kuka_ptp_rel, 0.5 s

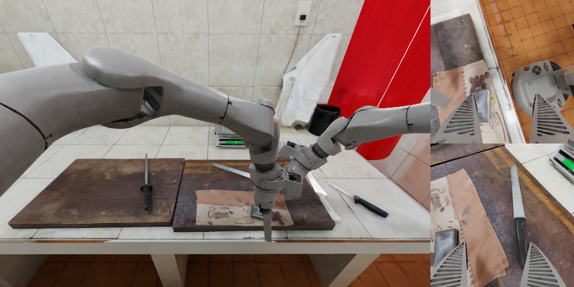R joints 63 -56 -140 -93 71 -23 31, 585 -221 97, 23 41 -88, 87 -49 0, 119. L joints -51 1 112 -88 -63 49 -37, 411 -159 101, -7 -20 -98, -95 30 0, 119. Base. Camera 54 28 643, 84 0 -54, 0 -100 0

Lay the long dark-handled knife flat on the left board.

SET_base({forward 24.4, left 0.0, turn_left 0.25})
